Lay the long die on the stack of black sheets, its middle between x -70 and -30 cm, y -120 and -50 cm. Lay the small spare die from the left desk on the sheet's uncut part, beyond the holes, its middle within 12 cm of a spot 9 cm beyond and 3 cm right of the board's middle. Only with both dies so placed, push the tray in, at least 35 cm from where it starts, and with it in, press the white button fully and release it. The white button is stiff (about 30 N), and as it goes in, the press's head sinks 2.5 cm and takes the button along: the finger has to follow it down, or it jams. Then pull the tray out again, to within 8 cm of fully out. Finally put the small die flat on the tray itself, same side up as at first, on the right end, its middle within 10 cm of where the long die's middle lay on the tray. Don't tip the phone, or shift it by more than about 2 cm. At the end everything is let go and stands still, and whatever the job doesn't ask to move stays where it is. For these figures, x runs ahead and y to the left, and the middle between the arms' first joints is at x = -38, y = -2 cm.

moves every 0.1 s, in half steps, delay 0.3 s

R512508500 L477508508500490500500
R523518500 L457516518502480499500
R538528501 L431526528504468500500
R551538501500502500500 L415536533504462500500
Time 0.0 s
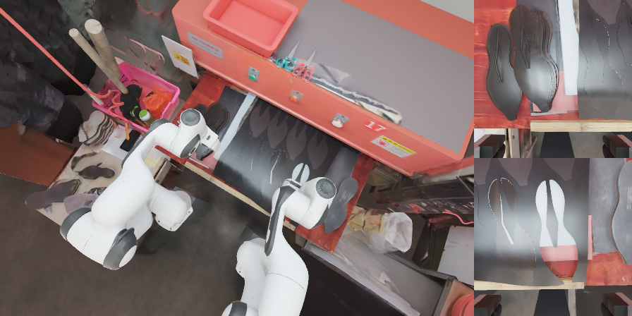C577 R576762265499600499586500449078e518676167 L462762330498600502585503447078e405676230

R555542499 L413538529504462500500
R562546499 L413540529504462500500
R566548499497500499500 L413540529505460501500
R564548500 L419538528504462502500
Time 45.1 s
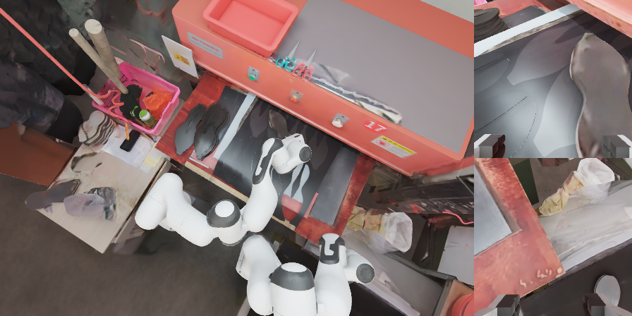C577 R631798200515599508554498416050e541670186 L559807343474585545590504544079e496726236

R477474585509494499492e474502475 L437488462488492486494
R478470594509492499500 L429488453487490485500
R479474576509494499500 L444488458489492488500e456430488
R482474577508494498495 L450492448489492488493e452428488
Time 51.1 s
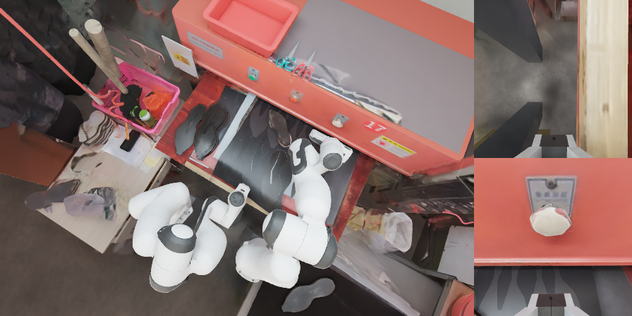C577 R619770335532577556586500450000e549678229 L504832262500600500550500586000e454692213

L504498511
L509498525
L520498544
L530500561
L546500580
L559500602
L569500620506500499500e582536527
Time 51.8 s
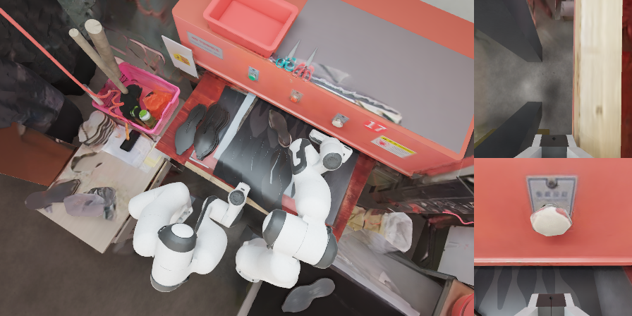C577 R619770335532577556586500450000e550678229 L505832263500600499550501587000e456692214

L562502608509500499500e571536519
L566502614511500498500
L565502617513500499500
L567502621512502500500
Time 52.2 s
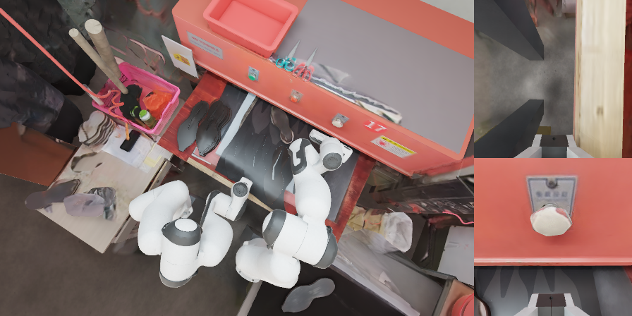C577 R619770335532577556586500450000e550678229 L509832271500600495550505587000e462693218

L557502603510502501500
L558502605510502501500
L560502609510502501500
L563502614508502502500e567544540
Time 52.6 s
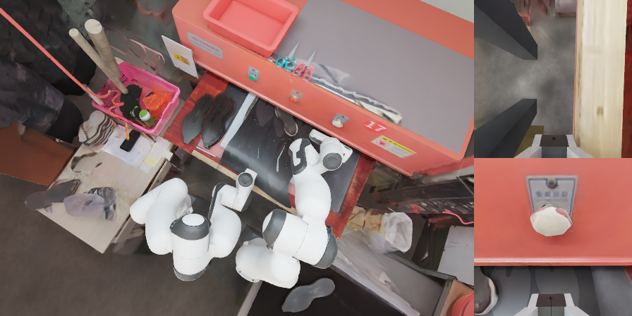C577 R619770335532577556586500450000e550678229 L516832283501600496549503587000e469697221

L555502600508502502500e559538538
L558502605508502502500
L561502610507502500500
L564502615507502500500
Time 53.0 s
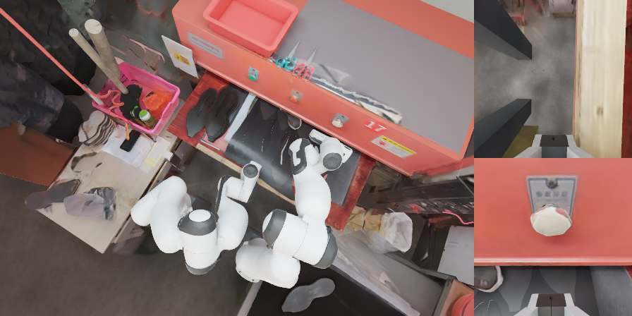C577 R619770335532577556586500450000e550678229 L521832292500600497549503587000e475700224

L556502602510502501500
R502500503 L559502607510502501500
R505502509 L562502612510502501500e553546553
R508502514 L565502617508502502500e555548563
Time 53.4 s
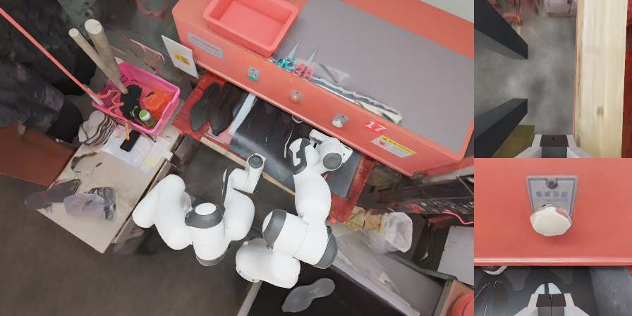C577 R619770335532577556586500450000e550678229 L528832303501600496549503587000e482704231

R508504514 L556502602508502502500
R509506516 L559504607507502500500
R510506517 L562504612510502501500
R511506519 L565504617508502502500
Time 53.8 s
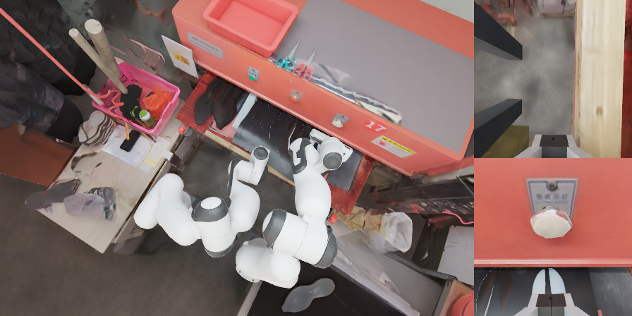C577 R619769336533576556586500450000e550679230 L534832314500600496549503587000e487708236

R510506517 L556504602508502502500
R512506516 L559504607510502501500
R513506518 L562504612510502501500
R513506518 L565504617508500502500e536552579
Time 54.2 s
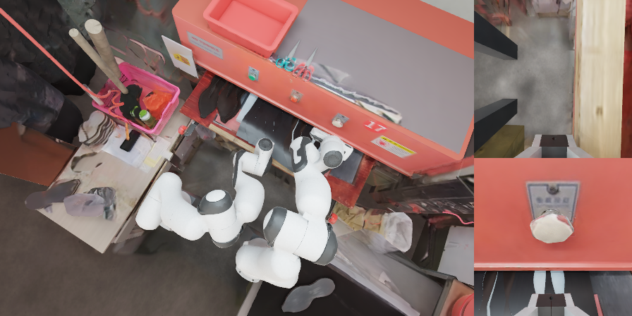C577 R620770338533576556587500450000e550680231 L540832324501600496550503587000e491712243

R511504515 L554504598508500502500e528544569
R514506517 L553504596508498502500
R516506521 L552504595508498502500
R518506527 L534478575506498503500
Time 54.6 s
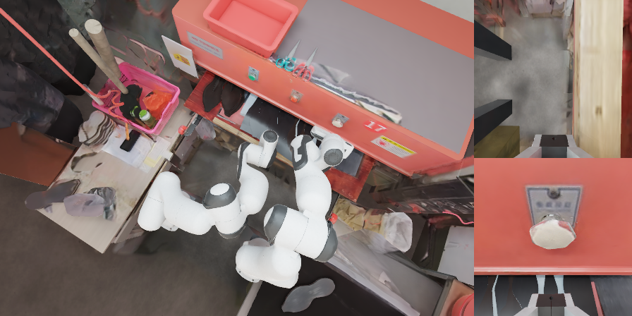C577 R621770340533575557587499450000e551681233 L545832333501600497551503586000e495716249

R519508528 L517454557506498503500
R519508528 L490442559506496503500
R517508525 L467438563505496504500
R515506522 L459446558
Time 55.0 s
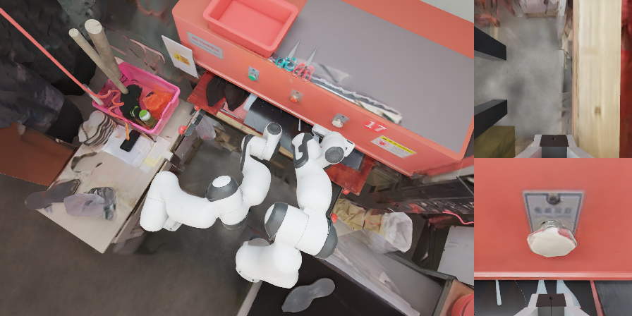C577 R623770343533575557587499450000e552682235 L550830343501600498552501586000e497719256

R514504520 L449460564e484466544
R511504519 L440474569497500502500e483470556
R510504517 L436482574
R510504517 L435486576494500501500
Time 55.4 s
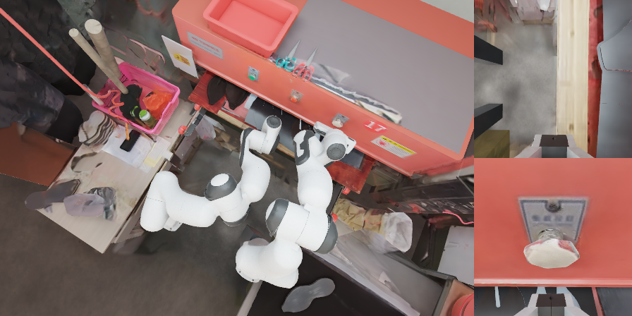C577 R625771346533575557587499450000e553684238 L546824352500600501550499587000e496718260

R510504517495500503500 L437488575494500501500
R511504519 L443488574
R510504517 L447488576
R507504517 L448488578496504500500
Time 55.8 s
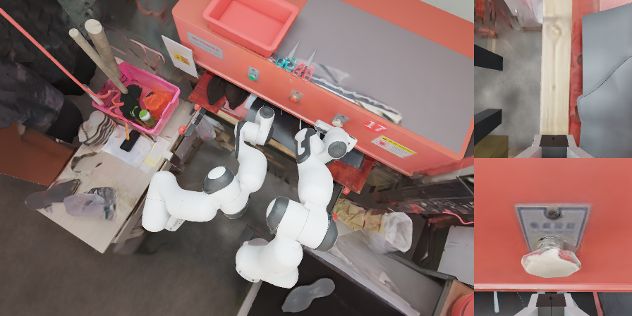C577 R626771348533575557587499450000e554685239 L537823362499600500549501587000e495717266

R506504515 L449488580e482494573
R503504514 L453490578e481496571
R503502512 L459492570497502502500
R503502510 L468490560
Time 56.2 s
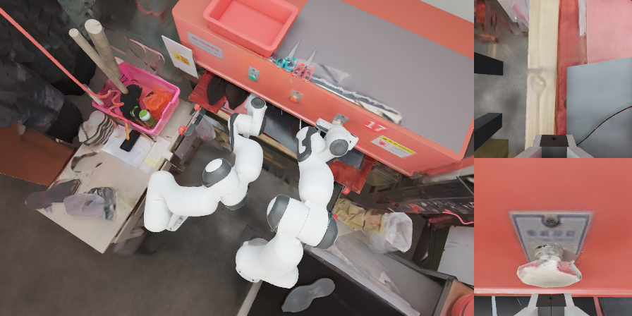C577 R628771350533575557587499450000e554686241 L526823374498600498549503587000e494717275

R502502508 L476490551
R501502506 L483490542
R501502506 L486494536
R502502508 L487494533
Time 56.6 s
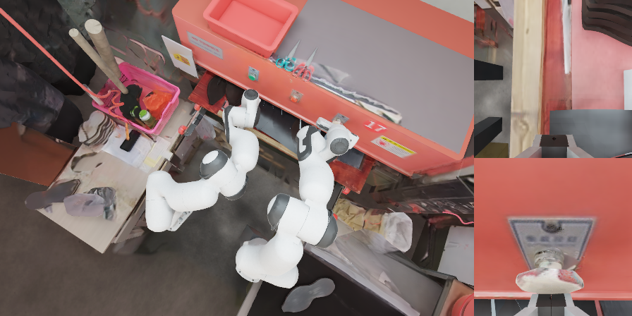C577 R629771352533575557587499450000e555687241 L519823383498600496549504587000e492717282

R502504508 L487496530
R503504510 L487496530
R503502510 L488498532498504504500
R504502511 L488498532
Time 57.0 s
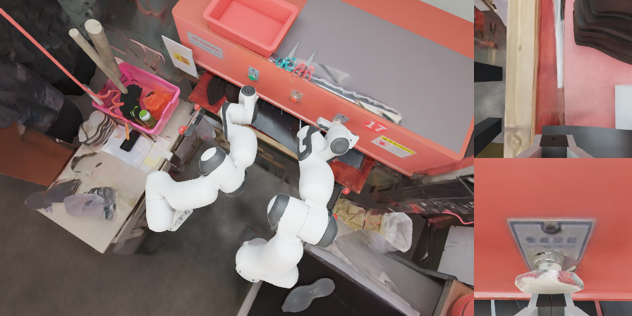C577 R629771352533575557587499450000e555687242 L517822386499600496549504587000e492717285

R504502511 L492498530
R504502511 L493500525
R504502511 L498500520
R504502511 L498500517
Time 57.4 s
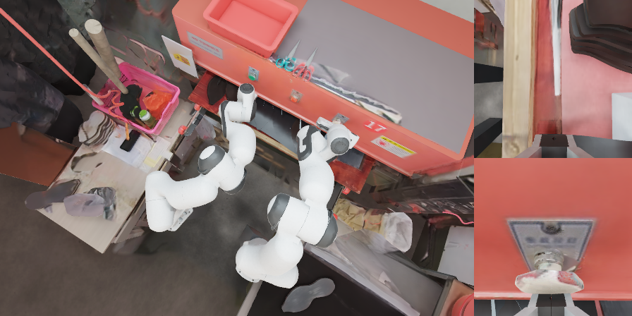C577 R629771352533576557587500450000e555687242 L515822388499600495549505587000e491717287

R504502511 L500500516
R504502511 L498498517
R504502511 L499498514
R504502511 L499500510
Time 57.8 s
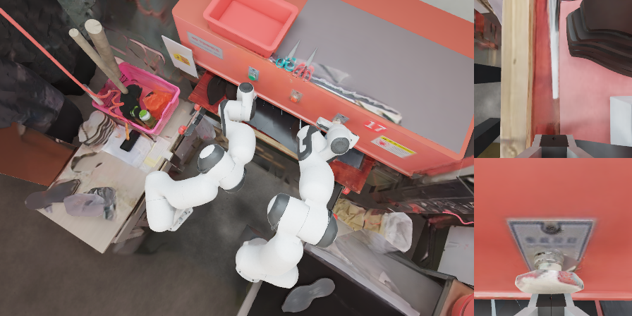C577 R629771352533576557587500450000e555687242 L515822389499600495550505587000e491718288

R504502511 L501500506
R504502511
R504502511
R504502511
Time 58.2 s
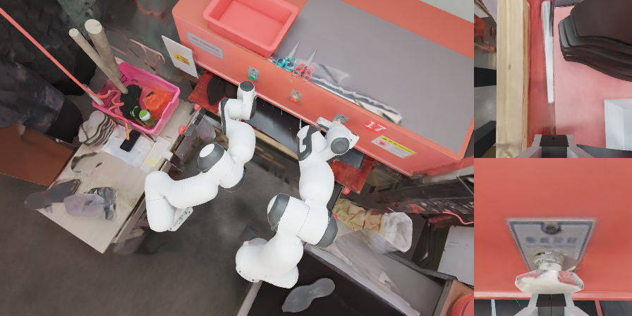C577 R629771352533576557587500450000e555687242 L515822391497600495551506586000e491718289

R504502511
R504502511
R504502511
R505504513
R507506517
R509510520
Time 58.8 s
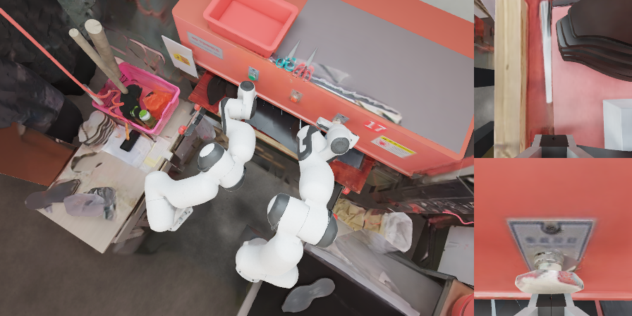C577 R629771352533576557587500450000e555687242 L515822391497600495551506586000e491719289

R510514522
R511518524
R511522524
R511522524
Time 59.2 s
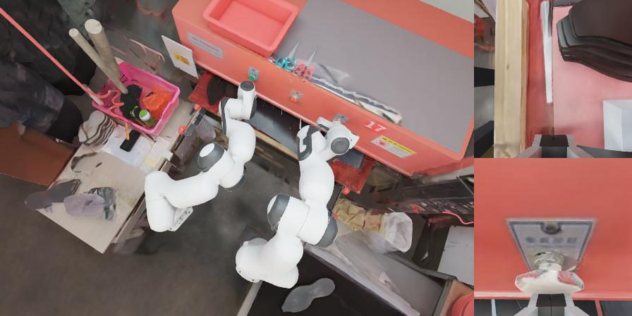C577 R629771352532576556587500450000e555687242 L515822391497600495550506586000e491719289

R511522524
R511522524
R511522524
R511522524
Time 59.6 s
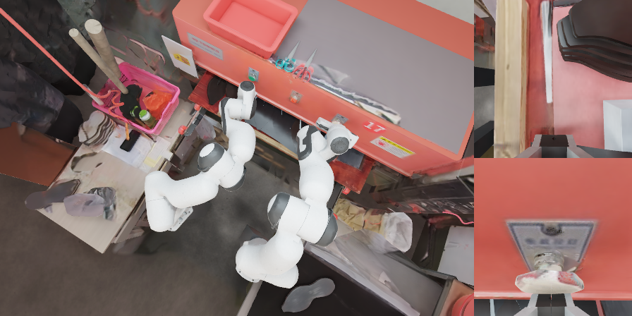C577 R629773352532576556587500450001e555688243 L515822391497600495550506586000e491719289

R511522524
R511522524
R511524524
R510524522
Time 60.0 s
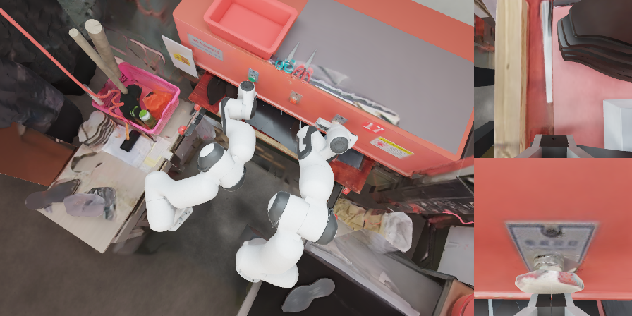C577 R629775352532577555587499450001e555689243 L515822391497600495550506586000e491719289

R510524522
R510522522
R510522522
R510522522
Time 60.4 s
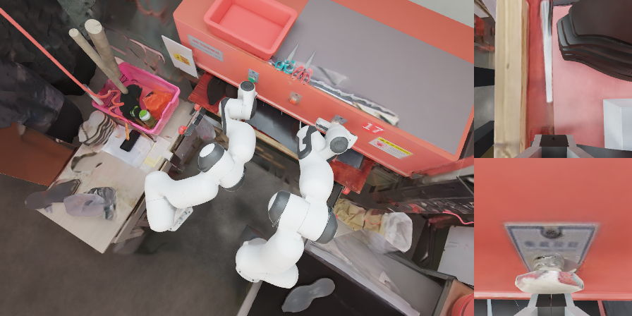C577 R629776353532577555587499450001e556689244 L515822391497600495550506586000e491719289

R511524524
R511524524
R511526524
R510526522
R511526524
R510526522
R510526522
R510526522
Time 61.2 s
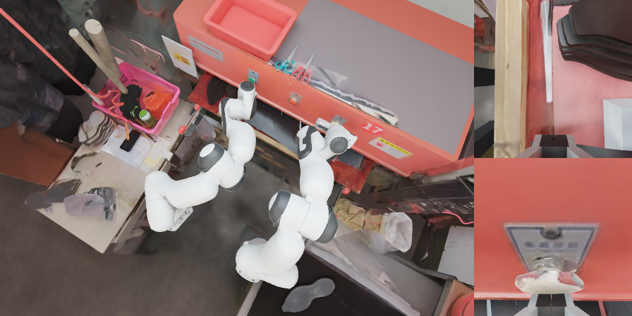C577 R629776353532577555587500450001e556690244 L515822391497600495550506586000e491719289

R510526522
R510526522
R510526522
R510526522
R510526522
R510526522
R510526522
R510526522
R508518518 L498508497
R506510515 L495516496
R503502510 L495524496
R501494506 L498530497
R498486501 L499536498
R496478498 L500540500
R494474494 L501542502
R492472491 L501544506
